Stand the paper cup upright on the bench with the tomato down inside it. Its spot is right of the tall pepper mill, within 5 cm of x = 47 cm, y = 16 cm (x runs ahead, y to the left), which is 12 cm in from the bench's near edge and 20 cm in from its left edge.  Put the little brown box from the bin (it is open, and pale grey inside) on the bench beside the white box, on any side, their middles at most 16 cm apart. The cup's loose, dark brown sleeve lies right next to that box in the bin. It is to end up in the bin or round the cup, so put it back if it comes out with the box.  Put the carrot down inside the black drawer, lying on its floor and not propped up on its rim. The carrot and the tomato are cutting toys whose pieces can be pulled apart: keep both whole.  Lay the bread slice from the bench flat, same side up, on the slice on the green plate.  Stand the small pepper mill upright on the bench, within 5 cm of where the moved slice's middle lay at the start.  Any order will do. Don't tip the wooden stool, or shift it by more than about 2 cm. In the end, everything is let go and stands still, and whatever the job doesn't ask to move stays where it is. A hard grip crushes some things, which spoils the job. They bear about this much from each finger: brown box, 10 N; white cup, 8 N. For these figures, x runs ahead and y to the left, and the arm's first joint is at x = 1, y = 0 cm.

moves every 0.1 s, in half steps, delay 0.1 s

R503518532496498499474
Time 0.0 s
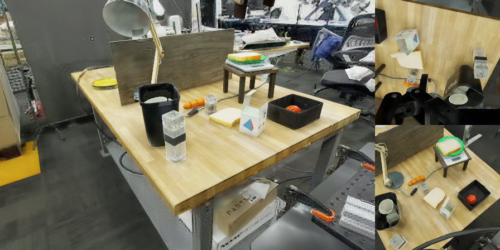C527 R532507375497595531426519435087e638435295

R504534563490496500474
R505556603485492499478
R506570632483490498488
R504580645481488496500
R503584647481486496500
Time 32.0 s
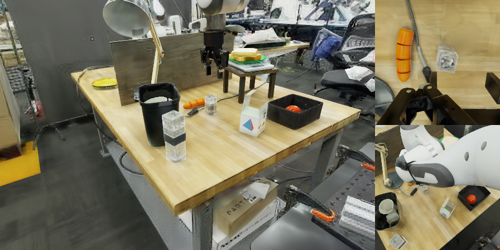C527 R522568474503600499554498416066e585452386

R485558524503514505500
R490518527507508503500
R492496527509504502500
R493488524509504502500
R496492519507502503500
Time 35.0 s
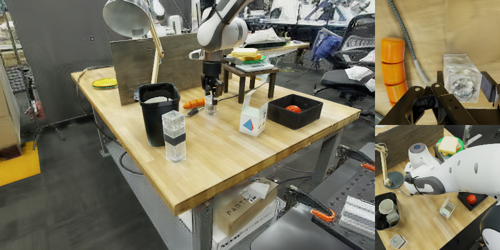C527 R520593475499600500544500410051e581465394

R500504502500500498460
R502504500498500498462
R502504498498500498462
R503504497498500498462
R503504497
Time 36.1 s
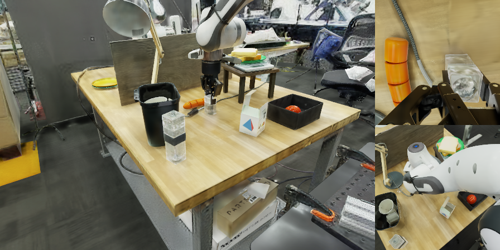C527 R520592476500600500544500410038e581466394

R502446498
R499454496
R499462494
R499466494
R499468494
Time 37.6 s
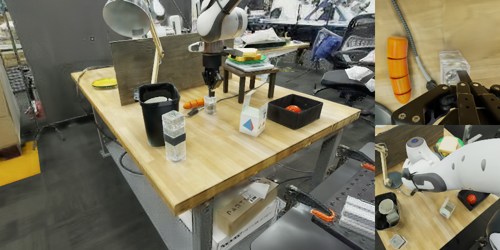C527 R521585475501600499544499410000e582461392

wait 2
R500488500
R500476500
R497472507500494500540
R494472512502490502540
R496482509500490500540
R499490506500492500540
R501496504498494498540
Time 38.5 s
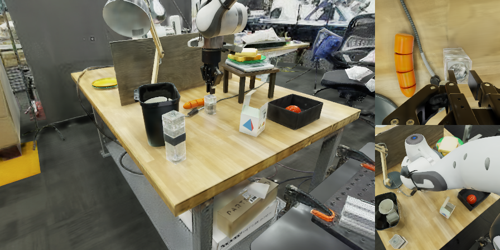C527 R520581476500600501545501411027e583460391

R503500503498494498533
R503500503498494498523
R501500504498494498514
R501498504
R497498505
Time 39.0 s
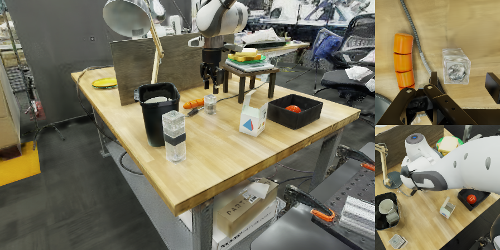C527 R520581476500600500546500411065e583459391

R497500505
R497502505
R497506503
R498506502
R498506502
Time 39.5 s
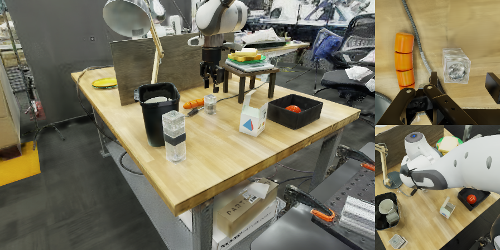C527 R520580476501600500547499412066e583459391

R498506502
R498506502
R498504502
hold
hold
hold
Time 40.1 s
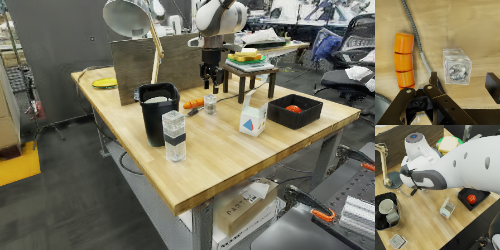C527 R520581476501600499547499412066e583460392

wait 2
R500524500
R500550500502504500500
R498568502
R497580505
R496560511
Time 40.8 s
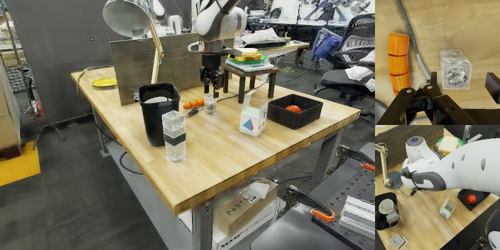C527 R520587475501600498547498412066e582462393

R497536513506502501500
R497512515506502501500
R497500515506502501500
R499496515506502501460
R498498511506502499460
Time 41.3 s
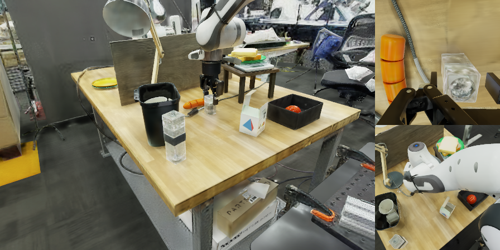C527 R520593475500600497547498412064e581466395

R502500508506502499460
R501502504504502499460
R500502502504504499460
R500502498502502500462
R501502496502502500462
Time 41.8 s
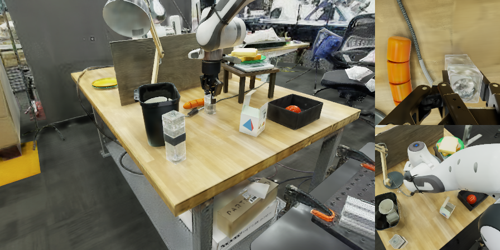C527 R520592477500600500547500412038e581466395

R501502496500502500462
R501502494
R503502493
R503502493
R503502493
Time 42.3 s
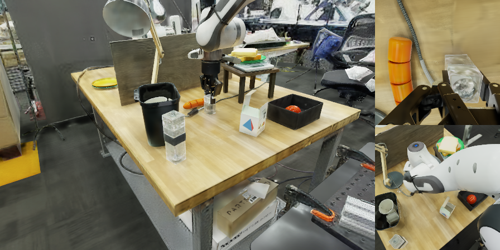C527 R519592477500600500546500411038e581466395

R503472493
R503442493
R503442493
R505448493
R507462486
R508474482
R508480482493500497490
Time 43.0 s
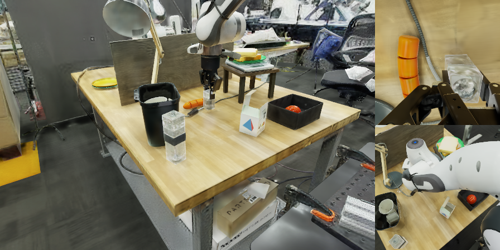C527 R519588479499600503546503411038e581464394

R509480484493500497490
R507480486
R504482489
R500490492
R499498494
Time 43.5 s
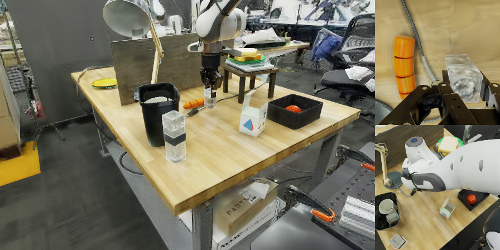C527 R520586477501600501546500411038e582463393

hold
R500504500
R500504502
R499502504
R499502504
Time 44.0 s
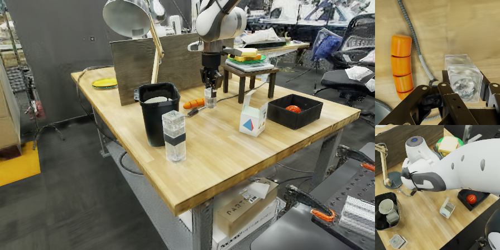C527 R520585476501600499546499411038e582462393

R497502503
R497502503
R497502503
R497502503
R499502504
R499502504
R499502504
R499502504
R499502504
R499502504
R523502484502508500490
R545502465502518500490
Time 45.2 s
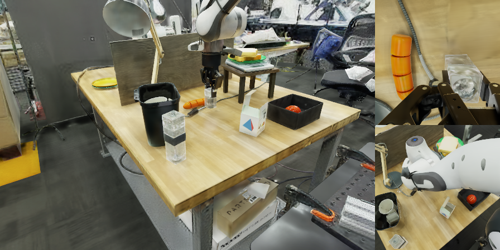C527 R520585476501600499546499411038e582462393

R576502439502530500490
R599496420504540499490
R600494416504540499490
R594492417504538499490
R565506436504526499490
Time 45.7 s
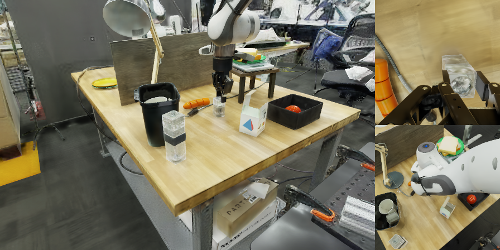C527 R531588469500600498532499405037e586456390

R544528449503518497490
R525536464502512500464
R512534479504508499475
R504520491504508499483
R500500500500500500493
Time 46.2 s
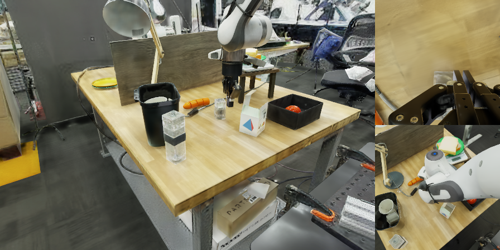C527 R538591462500600498525498403003e588451387

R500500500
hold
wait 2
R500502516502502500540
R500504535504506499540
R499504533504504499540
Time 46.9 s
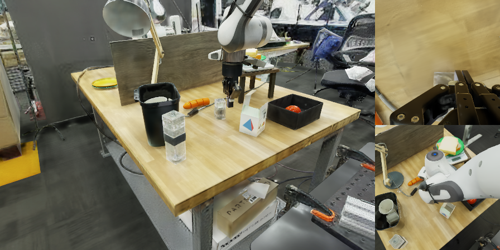C527 R538592462500600498525498403008e588452388

R500506527504504499540
R482512510502504498540
R463514500502502498533
R445516492502502498523
R434518488502504498514
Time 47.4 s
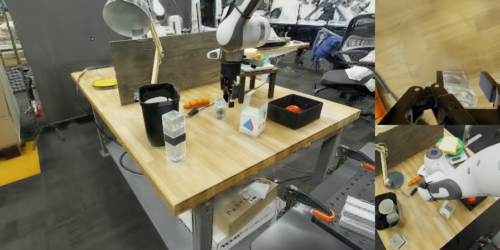C527 R536592465499600499525500403057e587453389

R449514491502506498500
R470512496501506496500
R488508503501506496500
R499506506501506496500
R501504506501506496500
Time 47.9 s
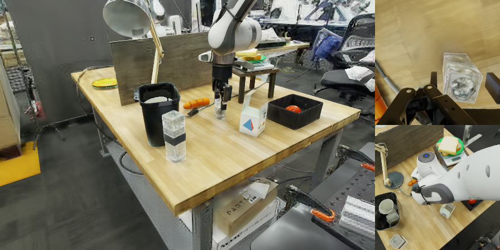C527 R528593463498600500525500403066e584455389

R503504503501506496500
R502506502501504496500
R502504502
hold
hold
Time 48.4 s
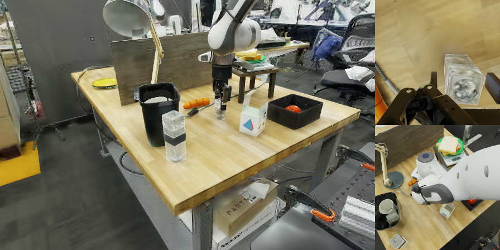C527 R528594464500600500523500403066e584456389

hold
hold
hold
hold
R502500500500500500460
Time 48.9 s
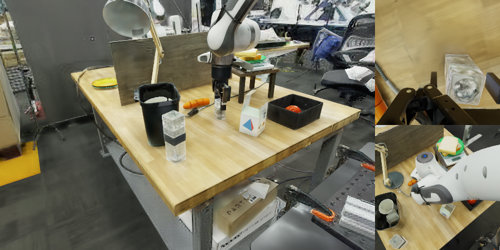C527 R528594464500600500523500403066e583456389

R500500500500500500460
R500500498500500500460
R500500498500500500460
R500500498500500500460
R500500498500500500461
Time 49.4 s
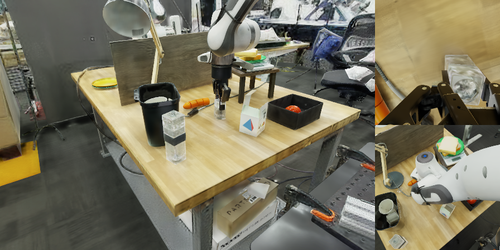C527 R528594464500600500523500403039e583456389

R500500498500500500461
R500500498500500500461
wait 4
R509488496
R519476494
R537476490
R554476486
R558480483
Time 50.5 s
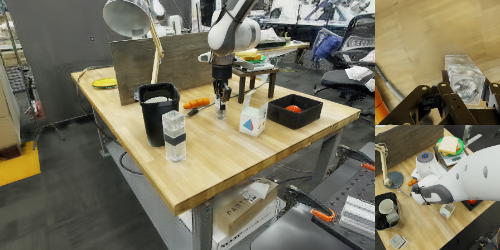C527 R530594464501600500522500403038e583455389

R554486484
R536494488
R521500493503494503490
R511498495503494505490
R509498496503494505490
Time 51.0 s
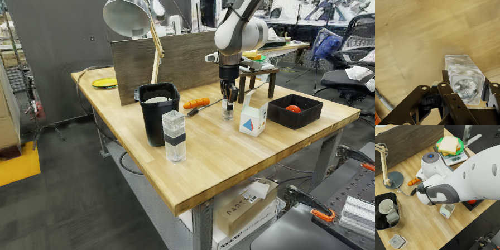C527 R536594462502600499520498402038e586453388

R509498496503494505521
R509498496503494505521
R509498496503494503521
R508496498503494505513
R506492501503494503500
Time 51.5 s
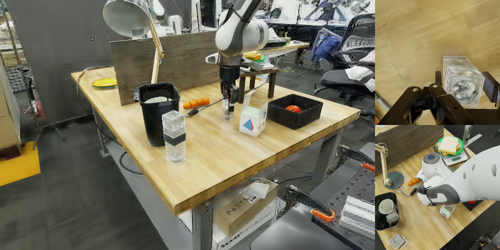C527 R536594461502600499521498402055e586453388

R506490501
R502490500
R498494498
R495498497
R495502497
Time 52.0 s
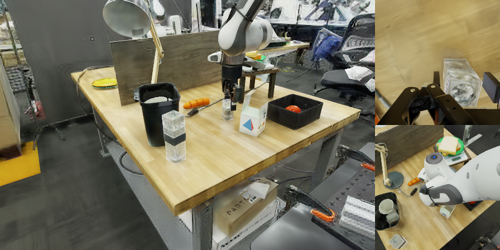C527 R538593462501600500523500403059e587452387

R496502499
hold
hold
hold
hold
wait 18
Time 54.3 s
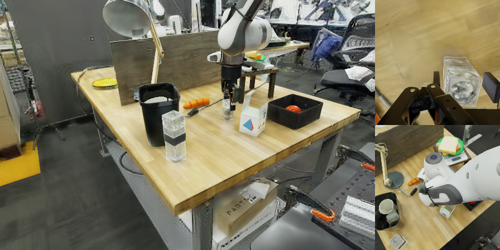C527 R537593462500600500523500403059e587452387

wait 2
R502462500
R502426500
R490386490
R481356478500500500500
R453356457502500500500
